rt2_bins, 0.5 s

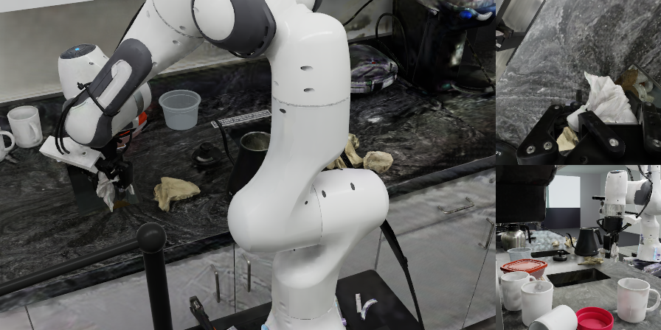R 445 253 78, 4 -4 -100, 77 64 1, 61. Camera -609 353 864, 76 -31 -58, -38 -92 0

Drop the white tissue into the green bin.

0 175 133 125 128 128 128 195
